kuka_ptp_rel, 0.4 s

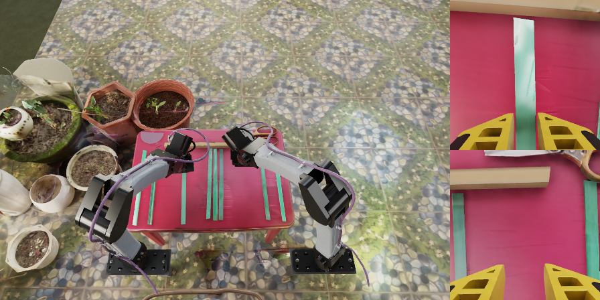R joints 41 113 80 -37 15 39, 362 -53 74, 42 2 -91, 0 -100 -3, 25. L joints -25 97 56 -25 -8 -27, 345 175 57, 41 -4 -91, 5 -100 7, 14. Camera -92 9 995, 47 1 -88, -1 -100 -1

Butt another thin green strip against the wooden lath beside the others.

R: PTP_REL {A1 -4.98, A2 -3.49, A3 -7.39, A4 5.21, A5 -0.95, A6 -5.35}
R: GRIP(25.2)
L: PTP_REL {A1 -6.20, A2 4.99, A3 3.43, A4 1.62, A5 -0.91, A6 -3.44}
L: GRIP(0.0)
